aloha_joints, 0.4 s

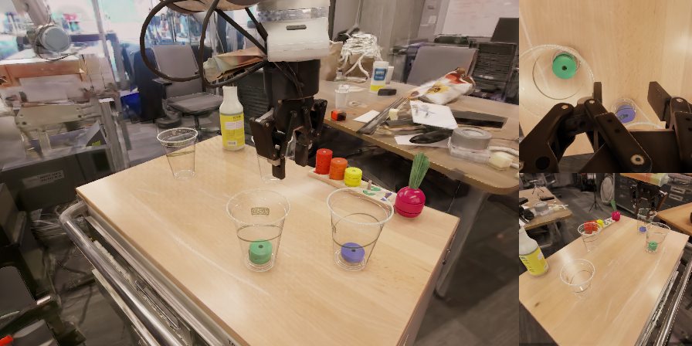R joints -3 6 -6 -126 2 135 84, 548 -83 144, 3 0 -100, 100 -7 3, 50. Camera 216 -332 355, 64 61 -47, 68 -73 -2
[-0.047, 0.110, -0.109, -2.195, 0.036, 2.359, 1.467, 0.58]

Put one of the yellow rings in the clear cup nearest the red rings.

[-0.044, 0.305, -0.103, -1.920, 0.051, 2.256, 1.489, 0.58]
